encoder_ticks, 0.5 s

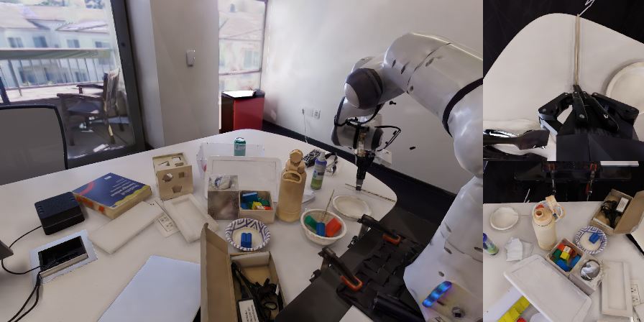R joints -22 71 -33 -86 46 141 -96, 391 -518 22, -10 -2 -99, -35 94 1, 4. Camera 36 535 641, 66 -59 -46, -66 -75 4
1794,2859,1672,1069,2566,3649,960,4

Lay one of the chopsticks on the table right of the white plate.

1790,2859,1678,1070,2566,3654,960,0
